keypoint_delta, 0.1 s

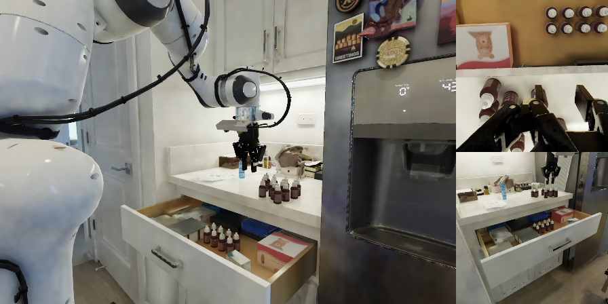R 76 160 851, 4 100 7, -70 -2 72, 39. Camera 278, 0 12 99, 100 0 0

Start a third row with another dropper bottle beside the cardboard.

R555514541488499485496502479
